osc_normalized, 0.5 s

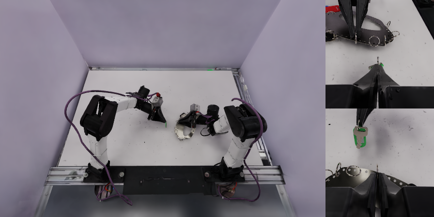R 286 -99 51, 15 98 -13, 99 -16 -3, 2. L 276 -1 86, -35 -90 -25, -92 29 25, 2. Camera -110 11 854, 52 -1 -86, -1 -100 0

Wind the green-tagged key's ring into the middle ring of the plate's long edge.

[-0.003, -0.003, -0.002, 0.000, 0.000, 0.000, 1.00, 0.044, 0.014, -0.007, 0.002, -0.027, 0.021, 1.00]
